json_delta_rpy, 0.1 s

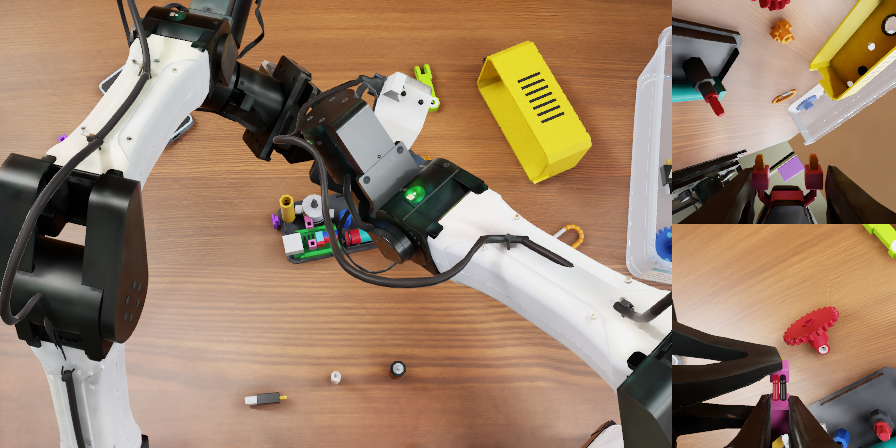R 360 3 147, 65 14 -75, -25 -89 -39, 8. L 374 15 140, -12 -81 -57, 72 -47 52, 32. Camera 19 35 906, 31 -2 -95, -1 -100 1

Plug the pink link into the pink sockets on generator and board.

{"right": {"rotation": {"roll": 0.2, "pitch": 0.0, "yaw": -0.1}, "grip": 0.00}, "left": {"position": {"x": 0.5, "y": 0.3, "z": 0.4}, "grip": 0.00}}
